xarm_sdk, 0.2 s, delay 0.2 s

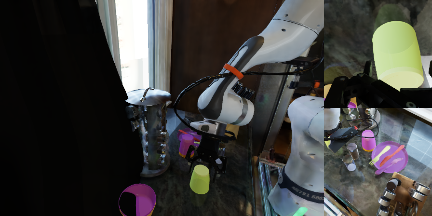R 306 68 54, 5 46 -89, -100 9 0, 84. Camera 255 538 532, 39 -83 -40, -90 -43 1
arm.set_servo_cartesian([306.2, 68.1, 53.9, -179.7, 27.5, -95.0])
arm.set_gripper_position(843)

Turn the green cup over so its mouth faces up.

arm.set_servo_cartesian([310.9, 64.1, 42.8, -179.8, 26.0, -93.2])
arm.set_gripper_position(849)
